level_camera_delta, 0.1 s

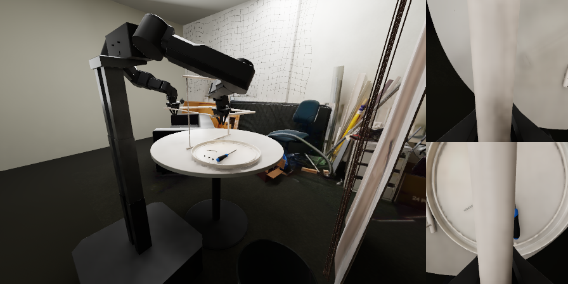R 53 199 985, 6 99 9, 75 2 -66, 20. L -305 192 1292, 4 100 7, 76 2 -65, 23. Camera 409, 0 31 95, 100 0 0

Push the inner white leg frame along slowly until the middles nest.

R491539480494502505499 L484512492499500508501
